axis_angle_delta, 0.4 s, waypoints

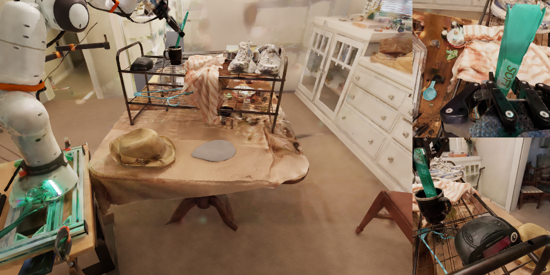R 680 368 466, 61 -25 -76, -35 -94 3, 32. Camera 270 -804 675, 35 74 -57, 91 -42 0

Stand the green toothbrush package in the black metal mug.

position: 0.8 0.5 -1.3; rotation: 0.52 0.85 0.04 6.0; gripper: 0.0
